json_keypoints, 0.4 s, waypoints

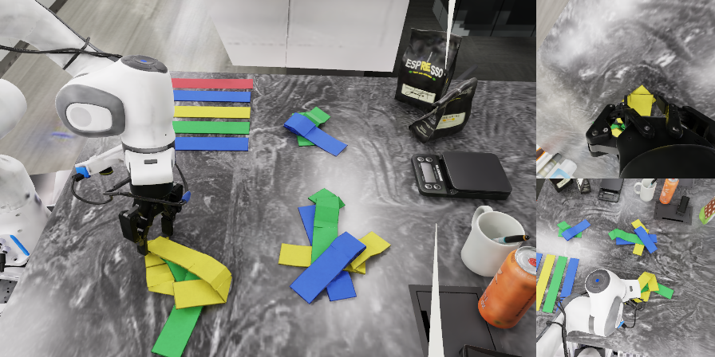R 339 -208 20, -9 -24 -97, 61 76 -24, 66. Camera 472 -766 711, 11 71 -70, 99 -14 1
{"arm": {"points": [349.1, -178.7, 136.3, 312.6, -240.7, 30.9, 365.0, -175.4, 9.8]}}

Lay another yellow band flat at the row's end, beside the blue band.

{"arm": {"points": [350.3, -180.1, 136.6, 326.7, -225.5, 26.0, 352.9, -193.0, 15.4]}}
